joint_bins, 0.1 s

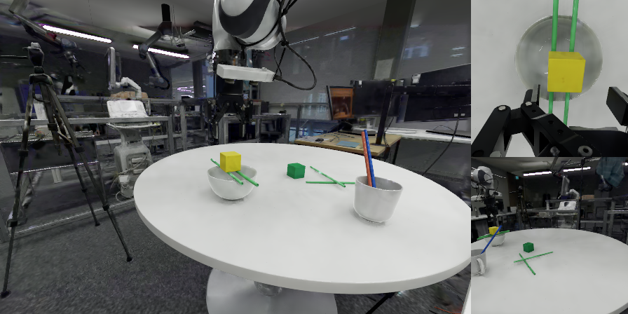R joints 22 29 3 -91 -1 121 35, 625 292 190, 0 0 -100, 15 99 0, 74. Camera 169 570 271, 81 -53 -26, -55 -84 1

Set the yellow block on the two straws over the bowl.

128 128 128 128 128 128 128 215
